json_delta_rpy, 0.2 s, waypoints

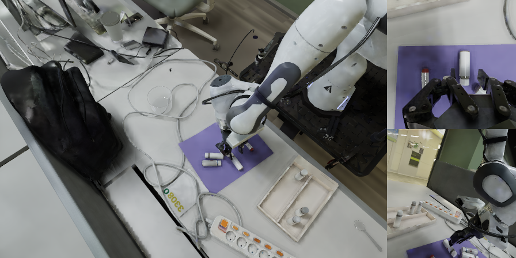R 480 -75 62, 6 43 -90, 99 -16 -1, 47. Camera 835 95 983, -29 -35 -89, -75 66 -1

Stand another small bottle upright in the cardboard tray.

{"arm": {"position": {"x": 5.5, "y": 13.3, "z": -40.5}, "rotation": {"roll": -2.4, "pitch": -0.2, "yaw": -0.1}, "grip": 0.53}}
